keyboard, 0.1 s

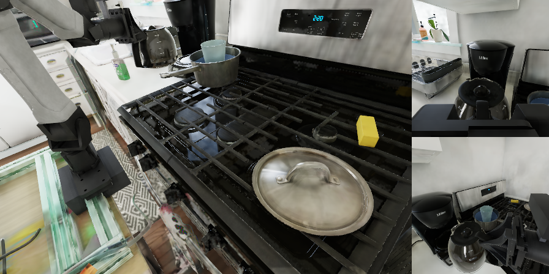R -257 139 801, 48 7 88, 88 -1 -48, 26. Camera 352, -8 62 78, 99 12 0

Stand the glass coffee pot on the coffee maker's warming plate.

> d2 f1 w2 x26
